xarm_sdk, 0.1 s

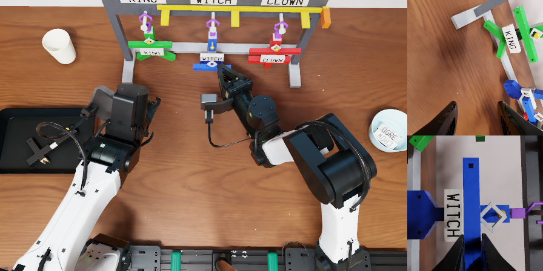R 461 1 132, 88 48 -2, 2 1 100, 13. L 342 193 178, 73 3 -68, 62 -43 65, 36. Camera 10 43 892, 34 1 -94, 1 -100 0
right.set_servo_cartesian([460.8, 0.6, 132.3, 91.4, -0.4, 118.4])
right.set_gripper_position(118)
left.set_servo_cartesian([342.3, 192.9, 177.9, 136.4, -19.5, 72.8])
left.set_gripper_position(333)

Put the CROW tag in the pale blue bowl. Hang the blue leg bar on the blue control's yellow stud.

right.set_servo_cartesian([465.1, 6.9, 143.6, 89.6, -0.6, 119.5])
right.set_gripper_position(0)
left.set_servo_cartesian([337.1, 203.7, 189.8, 131.1, -22.8, 70.7])
left.set_gripper_position(380)
